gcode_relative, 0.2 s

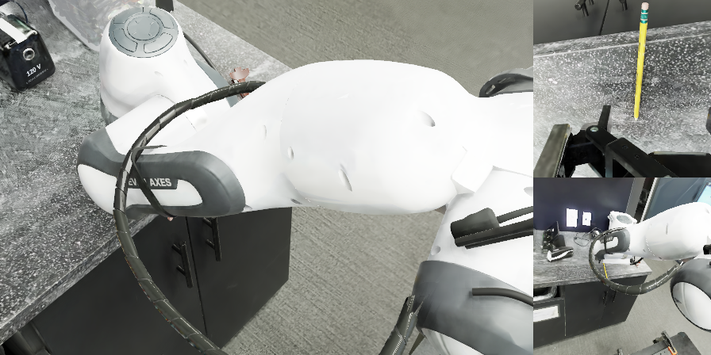R 793 103 92, 36 -5 -93, 12 99 0, 85. Camera 226 400 818, 43 -45 -78, -72 -69 0

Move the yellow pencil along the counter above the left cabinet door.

G91 G1 X1.0 Y0.1 Z-0.5 A0.0 B0.0 C0.0 S82.3
